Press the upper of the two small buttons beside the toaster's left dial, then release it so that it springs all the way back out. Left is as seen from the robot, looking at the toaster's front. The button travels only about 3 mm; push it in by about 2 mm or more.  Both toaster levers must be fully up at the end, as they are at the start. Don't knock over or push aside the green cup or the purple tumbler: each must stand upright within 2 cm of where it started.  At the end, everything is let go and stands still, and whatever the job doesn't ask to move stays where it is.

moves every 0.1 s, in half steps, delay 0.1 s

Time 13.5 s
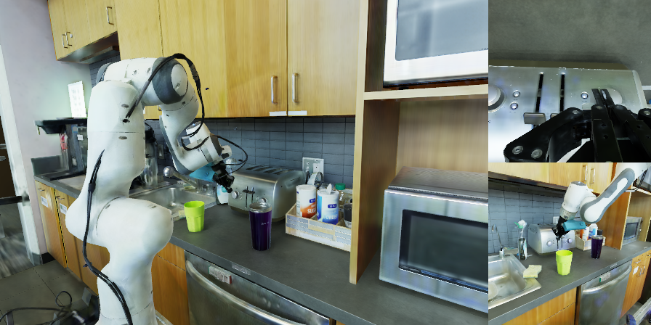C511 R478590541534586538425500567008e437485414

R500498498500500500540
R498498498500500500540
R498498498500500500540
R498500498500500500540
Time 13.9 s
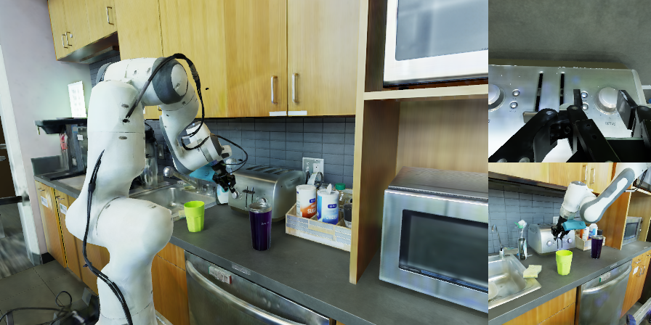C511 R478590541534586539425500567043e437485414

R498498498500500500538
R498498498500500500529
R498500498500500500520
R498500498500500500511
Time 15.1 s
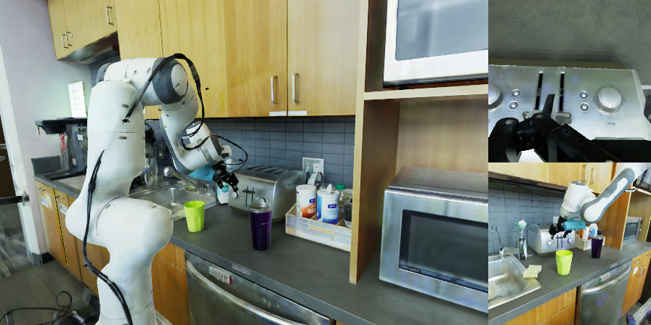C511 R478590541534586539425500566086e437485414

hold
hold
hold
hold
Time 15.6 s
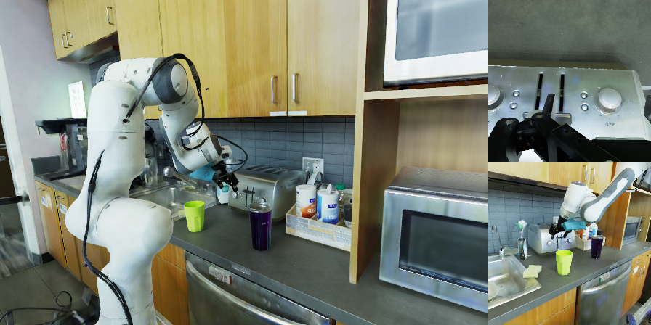C511 R478590541534586538425500566086e437485414

done
